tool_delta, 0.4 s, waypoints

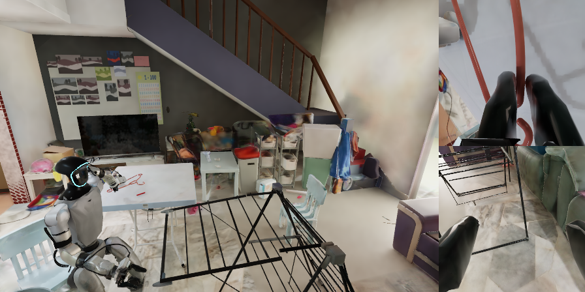R -371 891 783, 95 31 -6, -9 10 -99, 72. L -791 833 1515, -8 79 61, 57 54 -62, 7. Camera 907, 0 31 95, 100 0 0

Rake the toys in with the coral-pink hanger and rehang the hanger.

R500500500 L495504508500497499493
